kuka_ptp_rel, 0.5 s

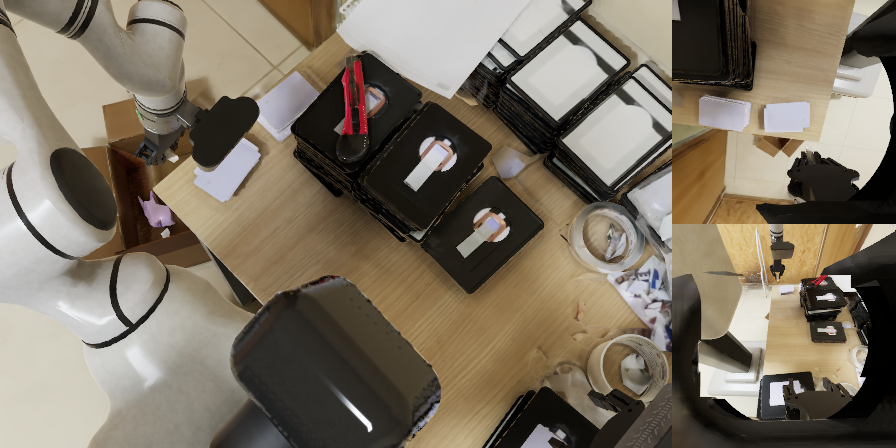R joints 23 64 -100 -104 -80 -85 122, 256 -191 203, -2 47 -88, 100 5 0, 61. L joints -25 -44 155 113 114 56 -149, 150 426 70, -9 18 -98, -98 -19 5, 18. Camera 40 -37 1011, 21 22 -95, 73 -69 0

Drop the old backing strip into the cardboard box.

R: GRIP(61.8)
L: PTP_REL {A1 5.22, A2 -0.56, A3 1.89, A4 -13.57, A5 -1.77, A6 -8.27, A7 11.34}
L: GRIP(14.8)
